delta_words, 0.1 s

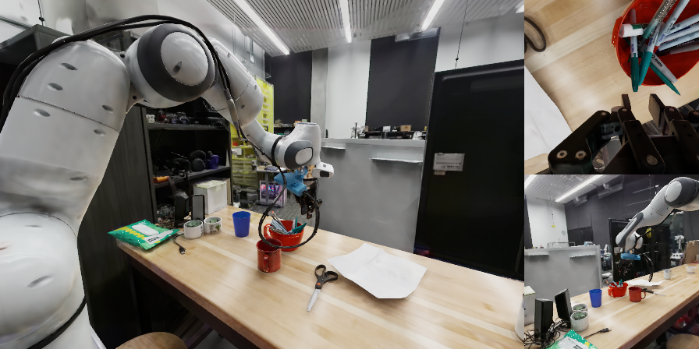R 166 302 753, 7 97 21, -49 -15 86, 29. Camera 447, 0 19 98, 100 1 0

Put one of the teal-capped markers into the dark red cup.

R left 4 up 2 away 4 tipaway 1 ccw 1 tipleft 2 close 1
